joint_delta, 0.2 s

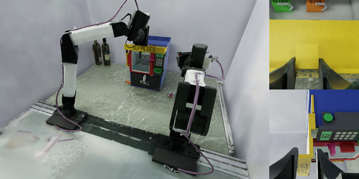R joints -1 52 39 9 -15 85, 339 -232 325, 97 25 -6, -5 -7 -100, 18. L joints -58 105 114 -38 -53 -25, 366 -18 363, 96 0 -29, 0 -100 2, 24. Camera -447 -266 627, 77 29 -58, 35 -94 0

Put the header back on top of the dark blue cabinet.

R500500500500500500499 L517525522525498530476
